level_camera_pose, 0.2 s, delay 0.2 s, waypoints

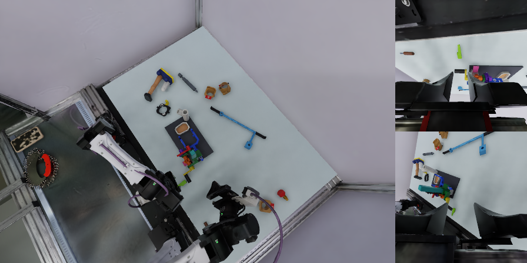R 92 763 -21, 14 58 80, 76 45 -46, 71. L -101 837 -6, 3 100 -7, -50 7 86, 37. Camera 955, 0 97 26, 100 0 0
R523691245514558580576545454071 L475709248503600493450507586037

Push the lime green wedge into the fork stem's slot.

R523691245513558581577545455071 L478723245510600502456503590038
